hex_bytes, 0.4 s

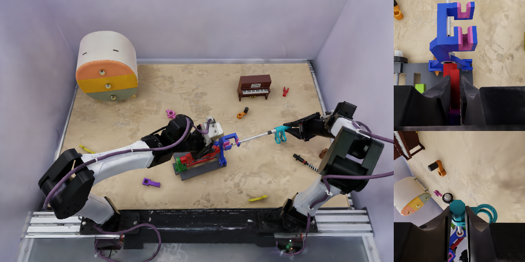R 360 879 509, -46 69 56, 24 70 -67, 18. L 56 825 393, 82 50 28, 32 0 -95, 12. Camera 966, 0 87 49, 100 0 0

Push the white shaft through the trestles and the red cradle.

800800800800800800FFF7FD8018007FF7F87FDFFF
